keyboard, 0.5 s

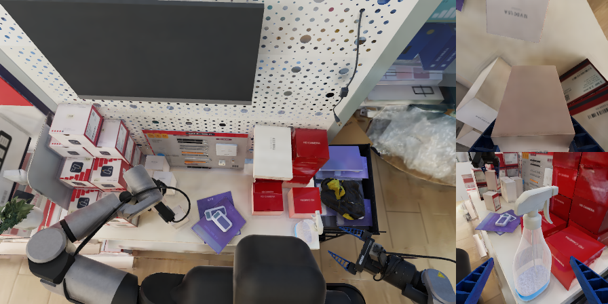R 381 997 103, -80 29 52, 54 0 84, 90. L -291 1034 266, -14 98 13, -69 0 -73, 59. Camera 1200, 0 91 41, 100 0 0

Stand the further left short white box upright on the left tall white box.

L> a1 r29 w1 q5 x40
